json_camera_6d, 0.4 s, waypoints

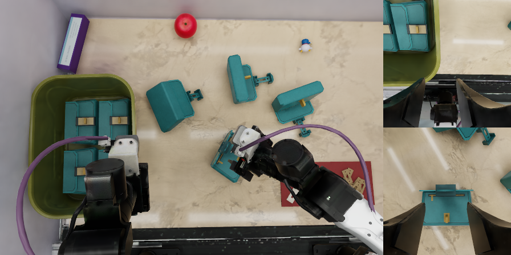R 120 61 693, -68 -29 67, 49 -86 12, 63. L -136 140 596, -5 -24 97, 100 -4 4, 41. Camera 870, 4 -12 -99
{"right": {"position": [0.120, 0.061, 0.693], "rotation": [-0.546, -0.414, -0.728, 0.490, -0.863, 0.123], "gripper": 0.063}, "left": {"position": [-0.136, 0.140, 0.596], "rotation": [-0.031, -0.969, -0.244, 0.998, -0.043, 0.044], "gripper": 0.041}}

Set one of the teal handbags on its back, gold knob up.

{"right": {"position": [0.095, 0.053, 0.736], "rotation": [-0.547, -0.418, -0.725, 0.494, -0.861, 0.123], "gripper": 0.062}, "left": {"position": [-0.136, 0.140, 0.596], "rotation": [-0.031, -0.970, -0.242, 0.998, -0.043, 0.045], "gripper": 0.040}}
